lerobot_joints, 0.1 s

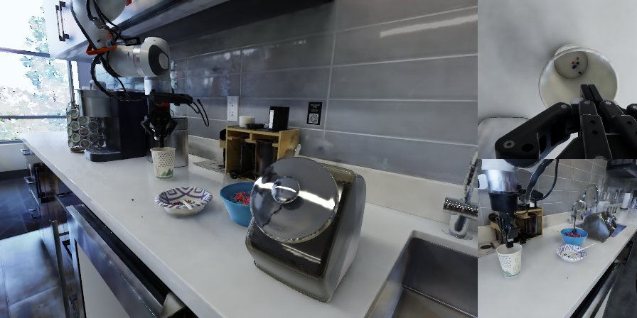R joints 5 22 16 -96 -8 118 -47, 626 214 132, 1 0 -100, -94 35 -1, 4. Camera -6 -442 280, 86 46 -22, 48 -88 3
{"j1.pos": 4.7, "j2.pos": 22.4, "j3.pos": 16.5, "j4.pos": -95.7, "j5.pos": -8.0, "j6.pos": 117.6, "j7.pos": -46.8, "grip.pos": 4}

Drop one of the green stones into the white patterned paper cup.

{"j1.pos": 4.3, "j2.pos": 23.5, "j3.pos": 16.6, "j4.pos": -93.7, "j5.pos": -7.8, "j6.pos": 116.2, "j7.pos": -48.9, "grip.pos": 0}
